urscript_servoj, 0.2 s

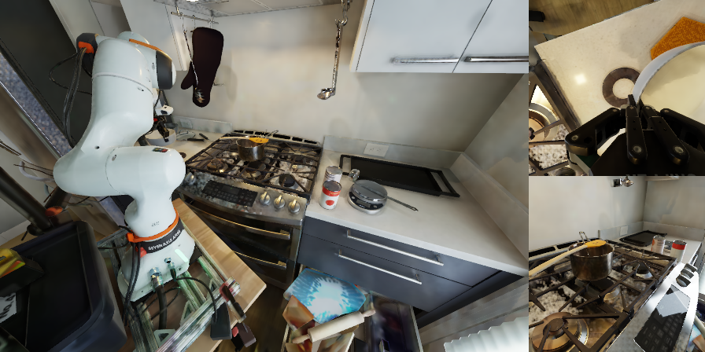R joints 48 38 23 -88 -17 130 75, 279 677 142, 1 10 -99, -2 99 10, 6. Camera -13 -456 570, 58 56 -59, 68 -73 -2
servoj([0.8448, 0.6631, 0.4047, -1.5414, -0.2957, 2.2706, 1.3030])
rq_move(239)

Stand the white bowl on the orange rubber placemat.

servoj([0.9310, 0.7995, 0.3904, -1.3516, -0.3176, 2.2212, 1.3249])
rq_move(254)
